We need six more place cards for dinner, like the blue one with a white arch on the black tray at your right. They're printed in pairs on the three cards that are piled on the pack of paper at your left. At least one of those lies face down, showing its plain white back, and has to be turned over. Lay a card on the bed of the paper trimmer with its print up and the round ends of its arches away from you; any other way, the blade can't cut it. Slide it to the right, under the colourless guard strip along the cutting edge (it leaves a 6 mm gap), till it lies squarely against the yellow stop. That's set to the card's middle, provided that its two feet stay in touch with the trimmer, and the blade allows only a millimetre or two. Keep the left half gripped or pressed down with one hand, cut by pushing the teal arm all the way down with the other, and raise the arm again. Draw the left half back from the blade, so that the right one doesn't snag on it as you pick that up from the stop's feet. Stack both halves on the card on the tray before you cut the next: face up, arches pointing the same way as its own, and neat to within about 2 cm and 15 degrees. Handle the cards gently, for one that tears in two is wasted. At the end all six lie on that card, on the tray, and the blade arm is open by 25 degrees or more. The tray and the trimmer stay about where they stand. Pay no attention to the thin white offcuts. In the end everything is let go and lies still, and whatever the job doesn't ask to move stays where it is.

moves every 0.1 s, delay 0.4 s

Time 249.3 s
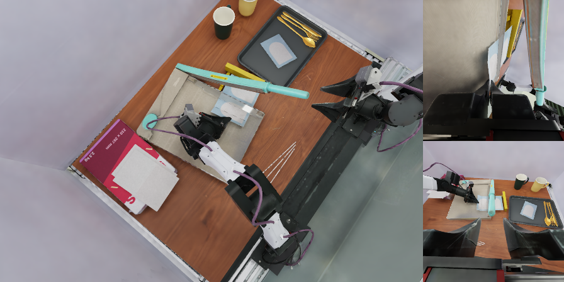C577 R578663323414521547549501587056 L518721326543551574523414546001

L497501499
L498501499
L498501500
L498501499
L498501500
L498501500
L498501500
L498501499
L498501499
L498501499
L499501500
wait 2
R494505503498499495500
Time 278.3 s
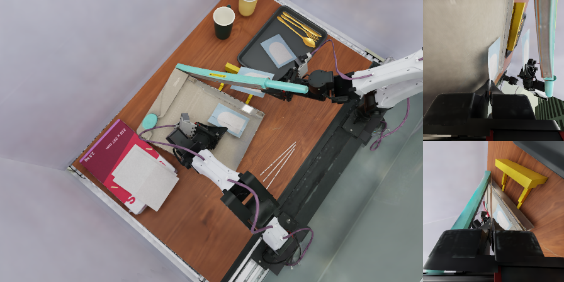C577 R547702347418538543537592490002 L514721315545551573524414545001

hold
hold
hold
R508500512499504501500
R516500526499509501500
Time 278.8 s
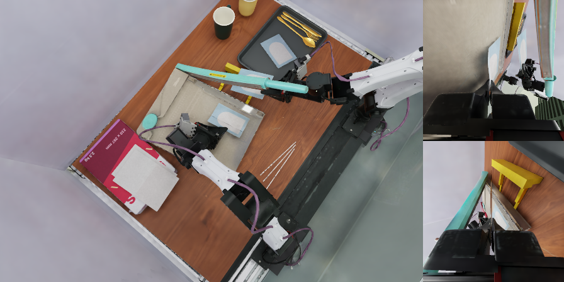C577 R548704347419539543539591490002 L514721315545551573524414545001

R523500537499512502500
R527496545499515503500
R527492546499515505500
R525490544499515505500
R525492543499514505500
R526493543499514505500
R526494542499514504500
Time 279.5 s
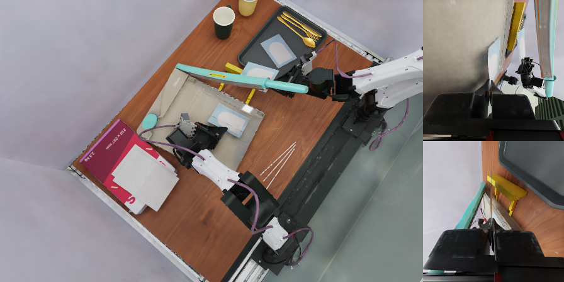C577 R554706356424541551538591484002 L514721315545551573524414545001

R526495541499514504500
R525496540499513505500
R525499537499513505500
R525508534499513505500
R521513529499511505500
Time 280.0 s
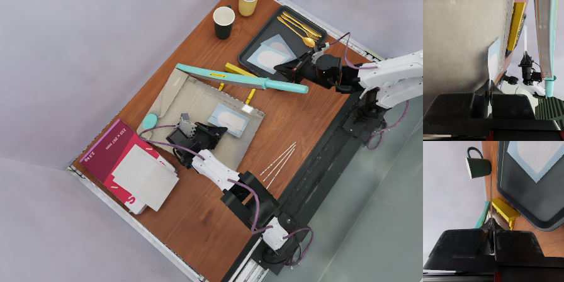C577 R564706375436540566531592475002 L514721315545551573524414545001

R519517525499510504500
R514514520499508503500
R510509515500506504500
R507507513501505504500
R507510511501505503500
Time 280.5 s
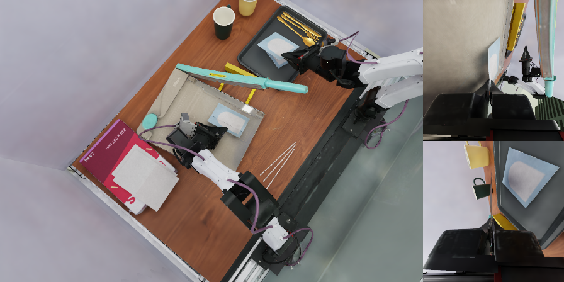C577 R572709387446539575524592469002 L514721315545551573524414545001

R508510510501504502500
R506504508501504503500
R505502507501503503500
R504503506501502503500
R504507505
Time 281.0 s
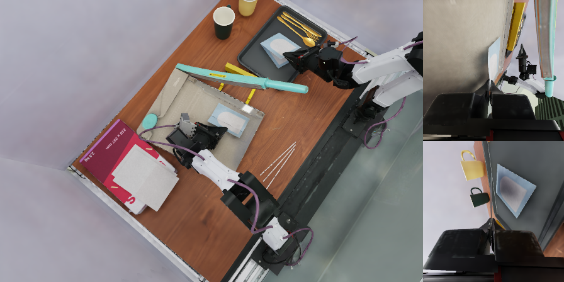C577 R575716392451540578521592466002 L514721315545551573524414545001

R504509504
R503506503
R503501503
R503499503
R503499503
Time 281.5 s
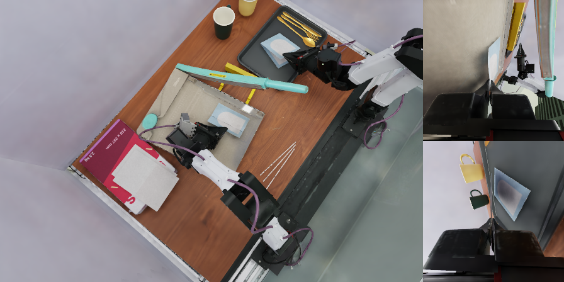C577 R576719393452539579519592466002 L514721315545551573524414545001

R503500503
R504501502
R503502502
R502502500
hold
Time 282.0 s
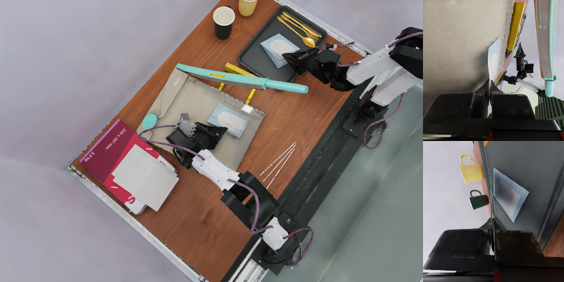C577 R576719393452537579518593467002 L514721315545551573524414545001

hold
hold
R500504499498499497514
R500508498496499495509
R501514497494498493511
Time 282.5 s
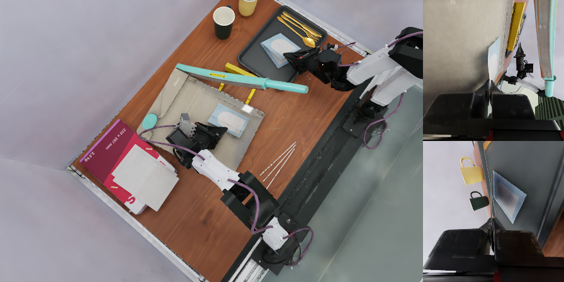C577 R577720394453538580518593467002 L514721315545551573524414545001

R500517497493498492500
R500517497494498493500 L502489497
R499516496494498493500 L503477495
R502511488496498495500 L507468492500499499500
R507508481496499496500 L509461490500498498500
R512495472499497496508 L514467490501494495500
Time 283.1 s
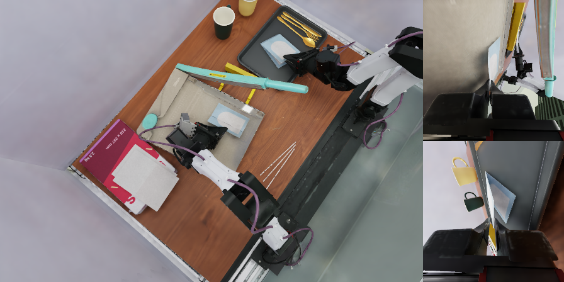C577 R578724393454544577524590463013 L514721315545551573524414545001

R518484466501495494508 L520477489501490491500
R515480475503497495506 L519492490500491490500
R513479476503495494509 L519497495502489489500
R514488472502493489509 L517497501504488489500
R515492469501491487506 L519498500505487489500
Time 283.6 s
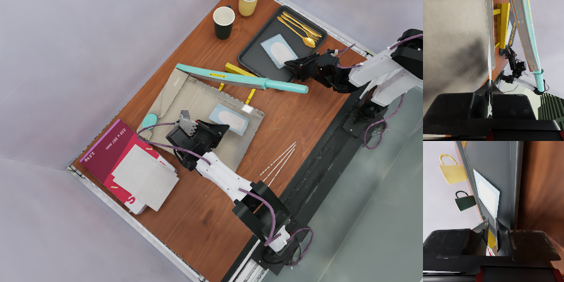C577 R581727387454550573529587459017 L516709314542549576525413542001

R509490464500488491500 L520494502506486489500
R504495461497487493500 L520491505508485490500
R500501464496487494500 L518492505507486492500
R495498461495486497505 L518491505507484491500
R492492460495485501505 L516490506508483491500
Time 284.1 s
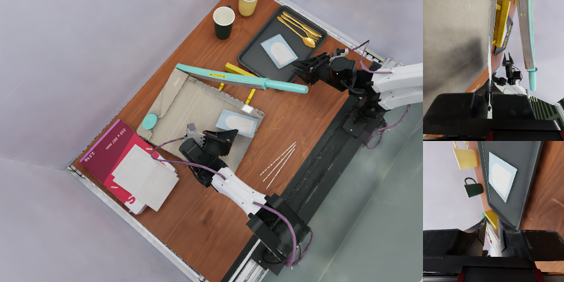C577 R583712375444543571529590468029 L523708310535543583505410544001

R490489462495486503500 L515492504507484492500
R488484460495485505500 L515491504508483491500
R488482460495485506500 L514489504508482491500
R488482462495486506500 L514490503508483492500
R487477461495485507500 L507491503507487494500
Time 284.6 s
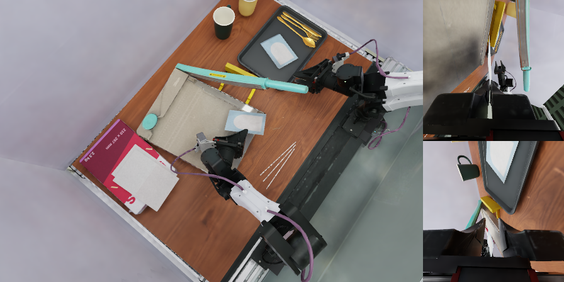C577 R581710361433546558535589471033 L532707309525534591487409538001

R485475460495485508500 L499491504506491497500
R486475463495486508500 L495494503504493499500
R484471461495485509506 L498498501502496500500
R483467460495485511506
R483465462495486512505 L502503499
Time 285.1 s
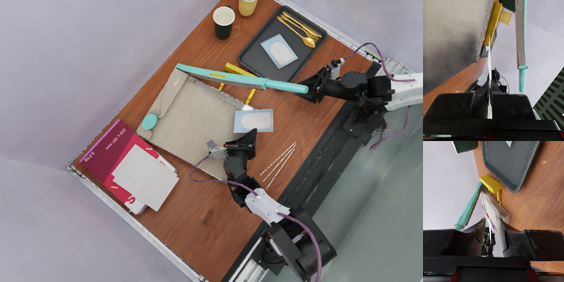C577 R577707347421544542535590472033 L537704310514527595475408530001

R476466463495484513500 L502502499
R472470467495485513500 L502502499
R471472469495485512500
R470470472495486513508
R472467476496487514508
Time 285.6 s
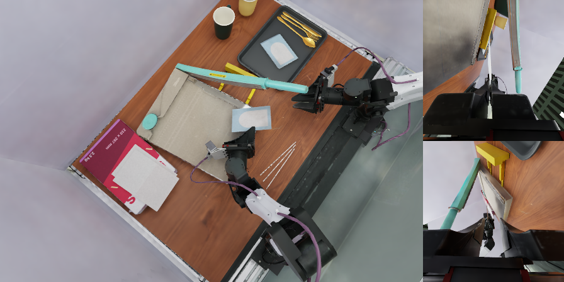C577 R574703335413541527534590473039 L536703311511526596474408527001

R473468481496489514505
R477471484497491513500
R480473486498492512500
R481473490499494511500
R482473491499494510500
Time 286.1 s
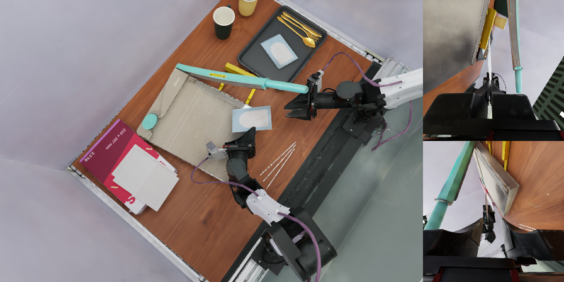C577 R565703326408537510533590472046 L536703310510525596474407527001

R482475492499495510500
R483476492500495509500
R486478493500495508500
R489478495500496508500
R491478497501497507500
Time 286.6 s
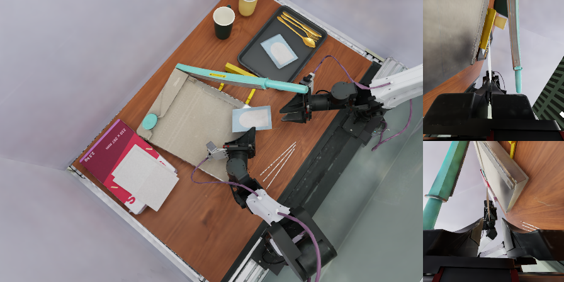C577 R561701323406533504530591471046 L536703310510525596474407527001

R492480497501498506500
R492482497501498505500
R492483497501498505500
R493485497501499505500
R496491499501499503500
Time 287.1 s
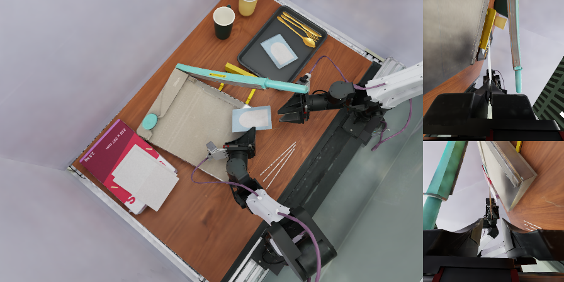C577 R559700322405530501529591471046 L536703310510525596474407527001

R499497499
hold
hold
hold
hold
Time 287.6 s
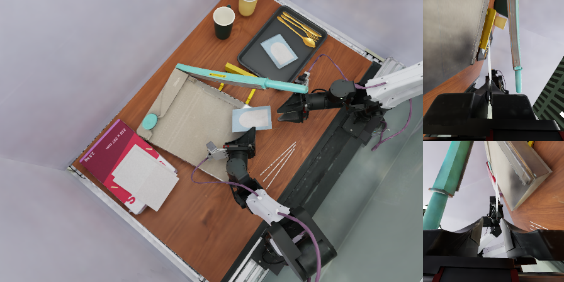C577 R557696321403526500525593472046 L536703310510525596474407527001

R494507499
R489511498
R488512498
R488507498
R489499499500501503500
R488497499500501504500
R491498499500501503500
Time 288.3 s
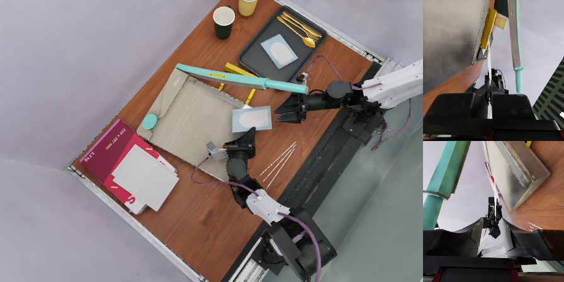C577 R555699321404528500527592473046 L536704310510525596474407527001

R492500499500500502490
R493500499500500502490
R491500499500500502493
R491502499
R494501500
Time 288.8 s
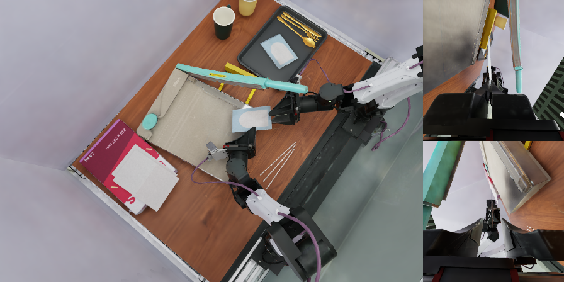C577 R552702320404528500527592473045 L536704310510525596474407527001

R497499500
R499498500
R500498499
hold
R500500500500501500464
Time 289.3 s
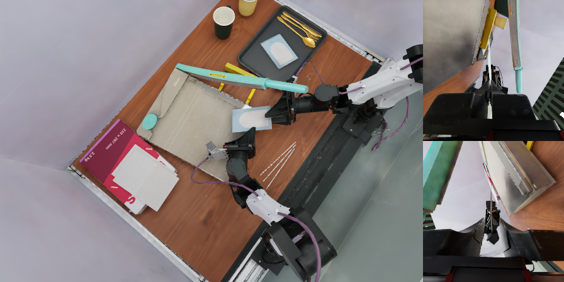C577 R549703320404527500526593473037 L537704310510525596474407527001

R500500500500501500464
R500501500500500500477
hold
hold
hold
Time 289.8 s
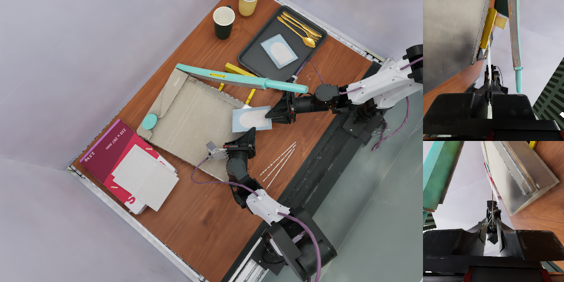C577 R548702320404527500526593473001 L537704310510525596474407527001

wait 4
L501500500500500499519
L501500500500500499519
L501500500500500499515
R501503500
R502504500
R502504500
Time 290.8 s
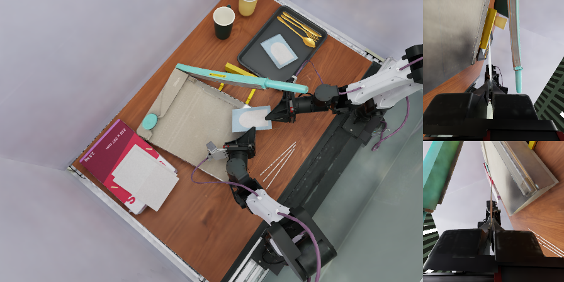C577 R548702320403525500524593473002 L536704310510525596474407527018

R502504500
R504507515500502498500 L498497487500500500510
R506510530501503497500 L496493474500500502510
R507510527500502497500 L496492475500500502508
R513510533501507496500 L492489479501499508500
R519509529502508495500 L492491486500500513500
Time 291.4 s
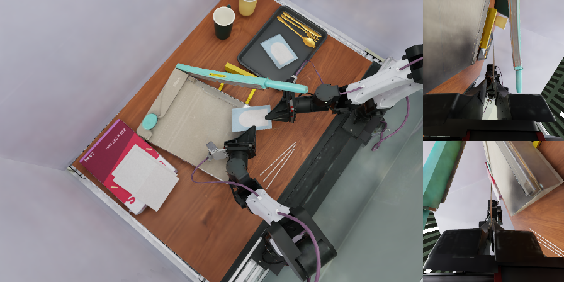C577 R548701320403524500523593473002 L537704310511525596473408527020

R522507529503509495500 L491496487498499514500
R523502538504512495500 L488496486498498517505
R523503543504515494500 L487496487498498519505
R524508542504515492500 L486498488498498520500
R525512542504516491500 L485497489498497521500
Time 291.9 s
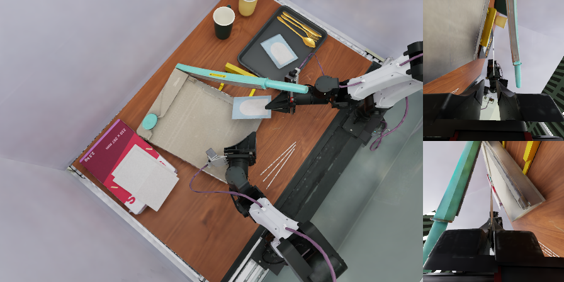C577 R550703332404527508523593470002 L536702303509526596477407528029

R527515543504516490500 L483496489498497522500
R526515541504516490500 L482495490498496522500
R527514542504516490500 L480494490498496523500
R527512542503516490500 L479494491498495523500
R526513540503515490500 L479493491498495523500
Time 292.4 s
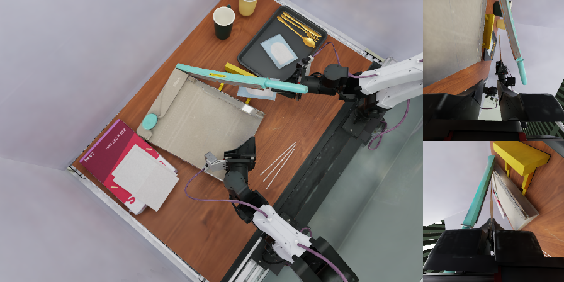C577 R556700348408527527519593469002 L534701299505529595495405530033

R526512541503516490500 L478491491498495523506
R525511541503516491500 L477490491499495524506
R523508540503516492500 L477489492499495523505
R523509541504517493500 L477488491499495524500
R522510542504517493500 L477488491499495525500
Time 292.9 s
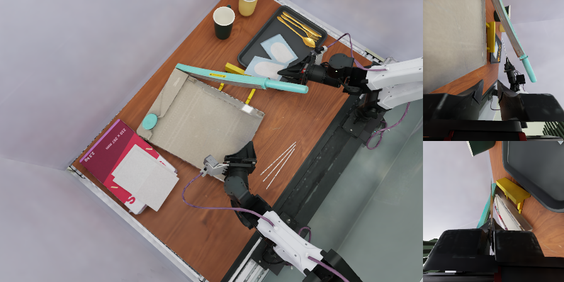C577 R563701364418532547518593468002 L531701295498532595515407532034

R519510539504516494500 L477487491499495524500
R518517539504516493500 L477488491499495524500
R517518538505516494500 L477489490498495524500
R515516536506515496500 L478489490498495523500
R514516532506514498500 L477488488498494526506
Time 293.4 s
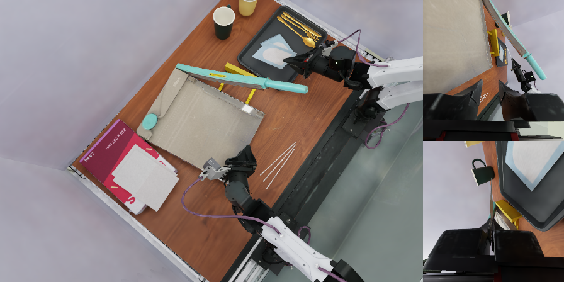C577 R571705379432537563519592466002 L527700291489532594534413534039

R512516528506512499500 L476488486498494528506
R509516520505509500500 L474489484497494530507
R508517513505506500500 L474491483497494531500
R506509506504503500500 L475495482495494530500
R506503503504502500500 L476496481495494530500
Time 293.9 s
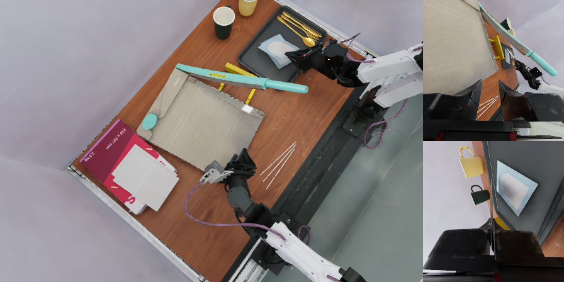C577 R577714392447541575520591464002 L523698288480530593554424536042

R506498502503501500500 L475493481496494531500
R506499502 L475493481496494532500
R507503501 L475491482496494532506
R508504500 L474488483497494533506
R507504500 L473487483495495533507
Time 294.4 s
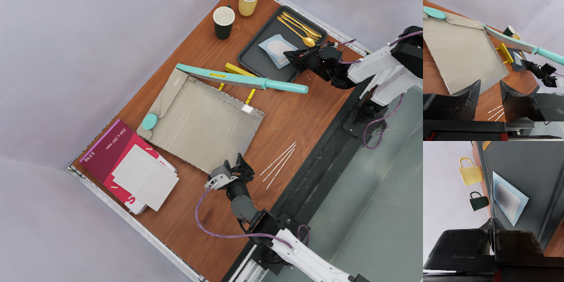C577 R577719395451538578517592465002 L517696283469524592574445539047

R505503500 L473488483494495533500
L473490484491496532500
L474493484489497531500
L474496485486498529500
L474498485484499528500
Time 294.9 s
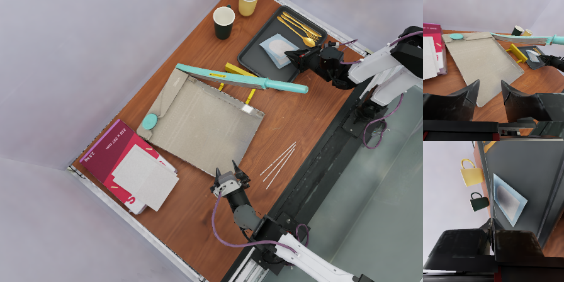C577 R578719395452538579518592466002 L511696277460519590585472544054

L474499485482500526500
L473502485480499524500
L473500486479499523500
L472497486480500524500
L470496484479498525500
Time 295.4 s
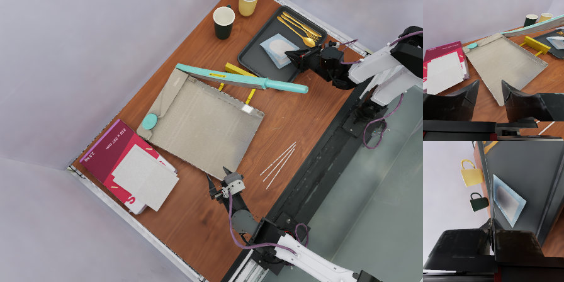C577 R579720396452538579519592467002 L502697271453520586588509546055

L468498483479497524500
L469498483479497524500
L468497482479497524500
L467496481479496525500
L466495481479496525500
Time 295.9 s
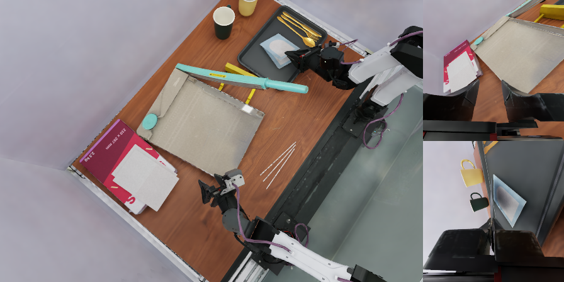C577 R579720396452538579519592467002 L497702267451529582585536538055

L466493482479496525500
L465491482479496526500
L463489482480496527496
L463487482480497528500
L463487481480497528500
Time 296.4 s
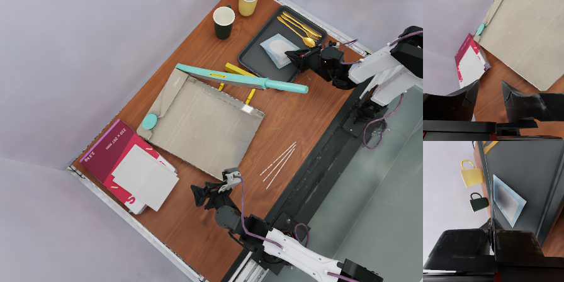C577 R579720396452538579519592467002 L489709262445540573575562522055

L464488481480497528500
L466489482481496526500
L470490482483496524500
L475491483485496521500
L480489486490496517500
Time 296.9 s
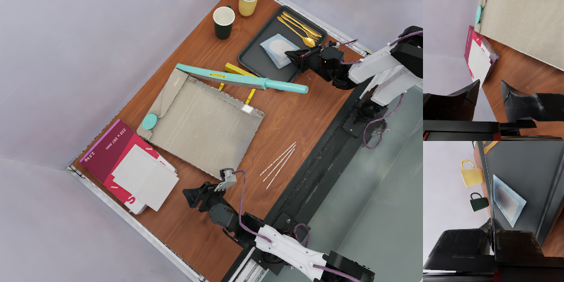C577 R579720396452538579519592467002 L482711258438544565561579505052

L482487487492496515500
L483488488493496514500
L483490487493496513500
L484493486492496513500
L484492486492496513500
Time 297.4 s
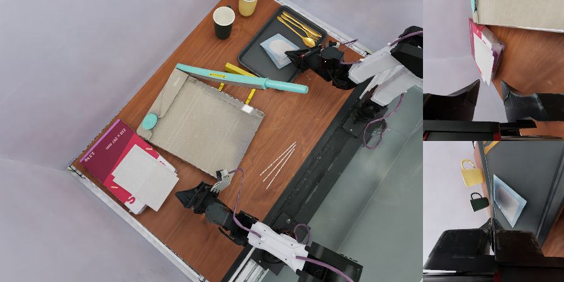C577 R579719396452538579518593467002 L475713255430543557544589488052

L485490488494496512500
L487488490496496510500
L490487491498496508500
L491488491499496506500
L492489491500495505500
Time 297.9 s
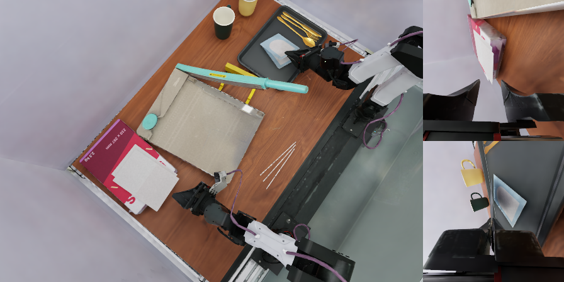C577 R579719396452538579518593467002 L472714253427542554537591480052

L492490491500495505500
L493490493500496505500
L495492496500498503500
L498495498
L499497499
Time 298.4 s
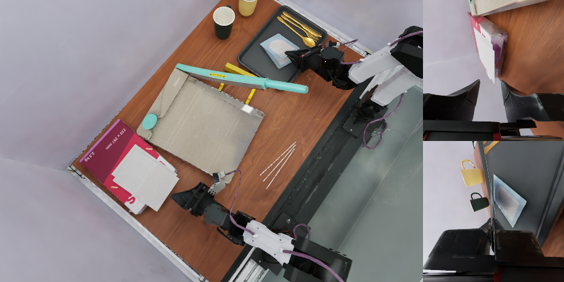C577 R579719396452538579518593467002 L470713251425540552533592478052

L500497501
L500498501
hold
hold
hold
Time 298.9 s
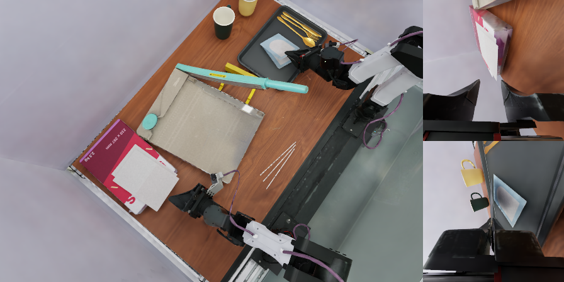C577 R579719396452538579518593467002 L469711250422538550531593479052

R500504499498500498514 L490508506
R500507498496499496509 L480516510
R501513498495499494511 L475517514
R500517497494499493500 L473509516
R499519497493498492500 L475493516503500506500
R499521496493498492500 L475489516503499506500
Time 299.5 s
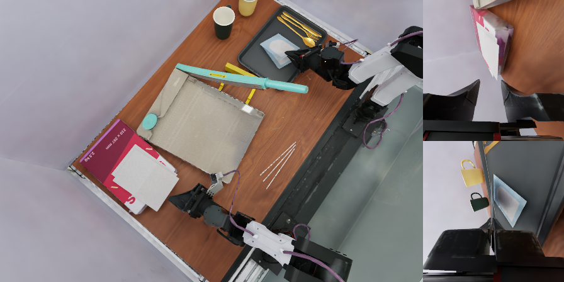C577 R579720396452538579519592466007 L469712250423538550532592479052

R501517490494498494500 L482492511503499505500
R504513483495498496500 L490496509502500503500
R508505474497496496500 L496497506
R514499469498496495500 L497498506
R511497475499496495500 L498499506
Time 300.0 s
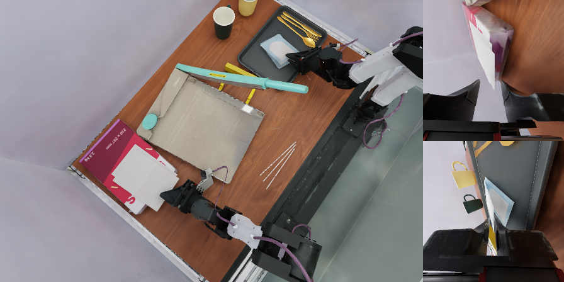C577 R581725394456546577526589461013 L460717254422539549533592478052

R510496481500497494516 L498499506
R511502483499497491516 L498499505
R512505482499496489511 L498498504
R511504483499495489500 L498498501
R510507486499496488500
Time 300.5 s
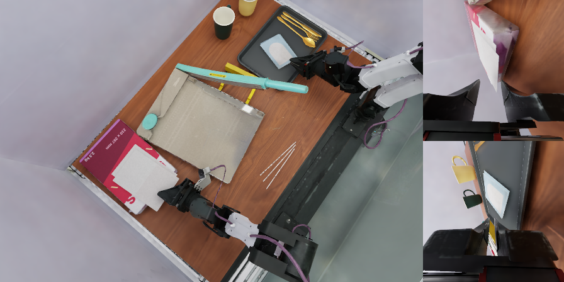C577 R584721388453545576526589463015 L459717254422538550532592479052

R509511486498496488500
R508511487498496488500
R507509488499496490500
R506506490500496491500
R504505491500496491500
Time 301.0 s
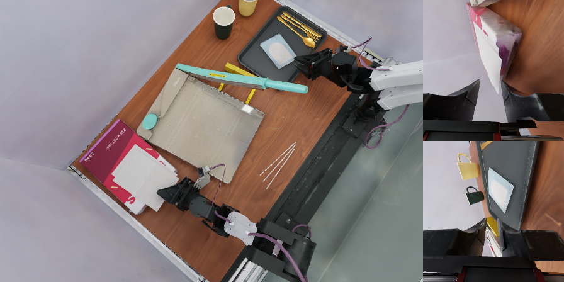C577 R586716384452545575529589465028 L458716256422537550530593479052

R503507492499497492500
R502509494499497492500
R500508495499498494500
R499506497500498495500
R498505497500498495500
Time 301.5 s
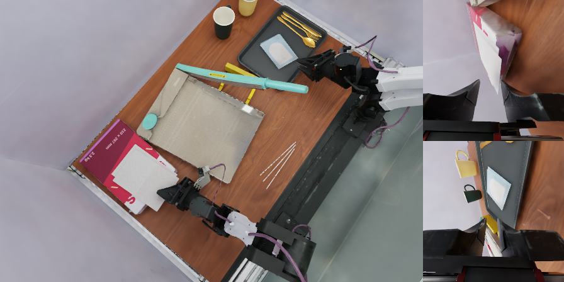C577 R589715381452547574534588466028 L458716256422537550531593480052

R498505497500498495500
R498504498500498496500
R498502499500499497500
hold
R498497501
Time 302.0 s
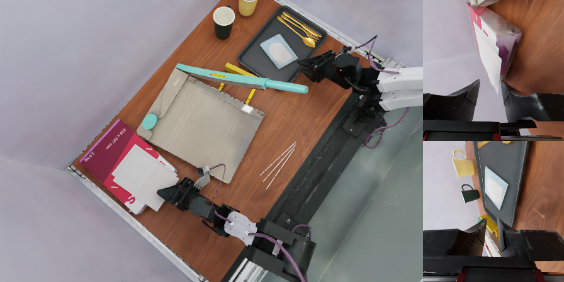C577 R589716380453549573537587466028 L458716256422537550531593480052

R498497501
hold
hold
hold
L501501501500500499494
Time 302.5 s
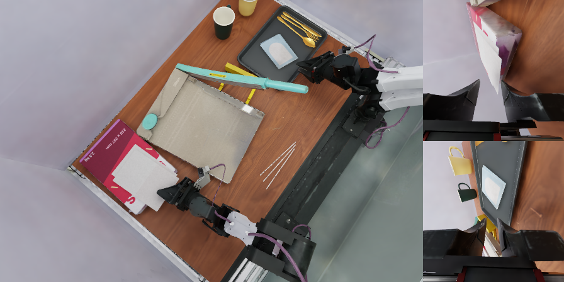C577 R589717380454550573540585467028 L458716256422537550531593480052

L501501500500500499494
L501501500500500499488
L500501500500500499488
L500501500500500499488
L500500500500500500488
L500499500500500500488
L500499501500500500488
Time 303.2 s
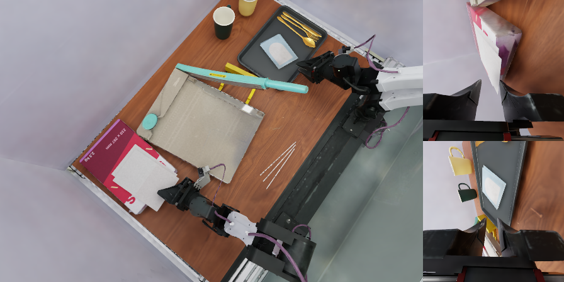C577 R589717380454550573540585467028 L458716256422537550531593480041

L500499500500500500488
L499498500500500501488
L499498501500500501490
L499497501500500501492
L499497500500500501494
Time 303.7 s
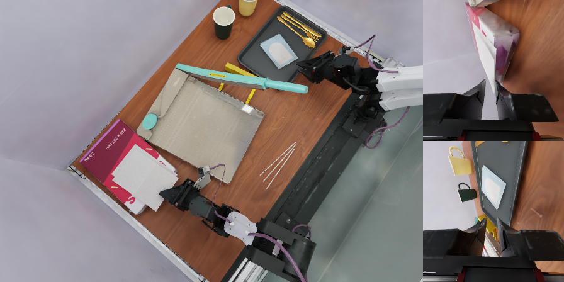C577 R589717380454550573540585467028 L459717255422538550532592479018

L500498500500500501495
hold
hold
hold
hold
